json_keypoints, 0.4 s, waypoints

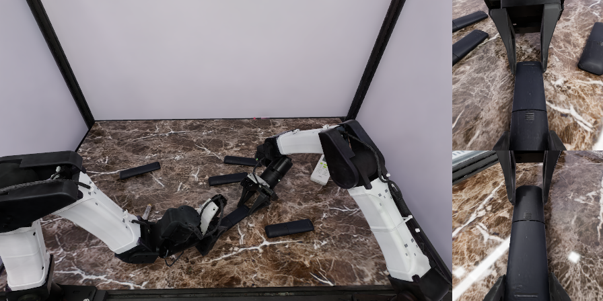R 267 -59 21, -60 63 -50, 73 68 -2, 37. L 199 16 34, 58 -63 -51, -74 -67 -1, 35. Camera -174 -20 663, 73 3 -68, 4 -100 -1
{"right": {"points": [339.6, -133.9, 80.1, 246.5, -78.4, 21.2, 288.2, -39.3, 20.0]}, "left": {"points": [129.2, 91.3, 95.5, 178.9, -3.1, 34.1, 219.8, 34.2, 34.8]}}

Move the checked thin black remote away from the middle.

{"right": {"points": [350.2, -147.3, 80.0, 275.0, -80.6, 13.8, 289.8, -67.1, 13.5]}, "left": {"points": [92.1, 126.3, 111.5, 149.1, 55.6, 32.5, 163.8, 69.1, 33.6]}}
